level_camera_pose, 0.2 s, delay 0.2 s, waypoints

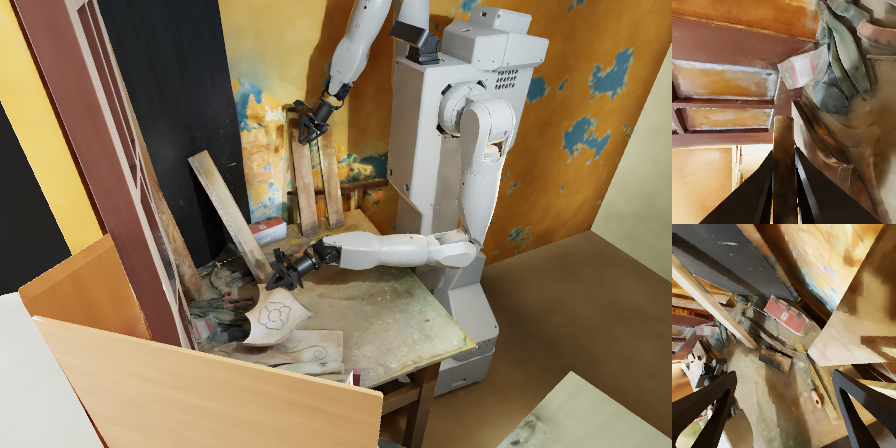R -110 569 1364, -56 80 -20, 26 40 88, 90. L -195 832 878, -78 22 -58, 11 97 22, 18. Camera 981, 0 56 83, 100 0 0
R472642591444580480526540588090 L451708470422522442511597522018

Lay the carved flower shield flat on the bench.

L470710483411525462517596524000
